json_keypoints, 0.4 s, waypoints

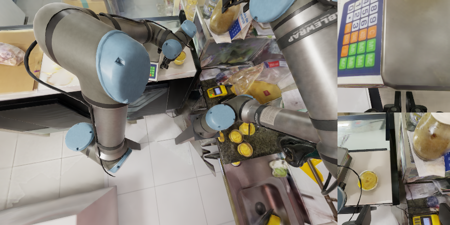R 377 -365 420, 48 -1 -88, 0 -100 0, 87. L 427 -93 52, 11 39 -92, 96 -29 0, 10. Camera -113 -3 746, 29 -12 -95, -15 -99 7
{"right": {"points": [320.3, -364.0, 525.5, 377.4, -310.9, 419.6, 377.2, -418.3, 420.2]}, "left": {"points": [413.7, -139.5, 162.0, 441.2, -97.5, 52.0, 412.8, -89.0, 52.2]}}

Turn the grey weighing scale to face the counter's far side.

{"left": {"points": [410.7, -143.4, 161.5, 434.0, -98.2, 52.3, 414.8, -92.7, 52.3]}}
